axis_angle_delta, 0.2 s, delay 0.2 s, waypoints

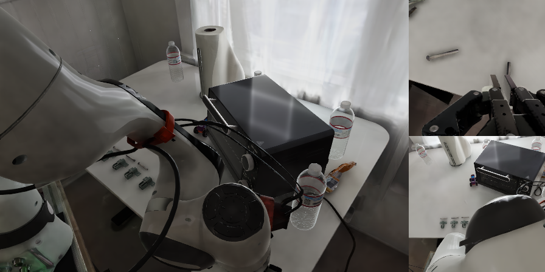R 370 -319 46, 21 16 -96, 58 -82 -1, 13. Camera 190 -541 647, 35 70 -62, 86 -51 -9

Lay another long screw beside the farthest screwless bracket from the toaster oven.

position: 1.1 -1.6 -0.8; rotation: -0.31 -0.04 -0.95 3.3; gripper: 1.3
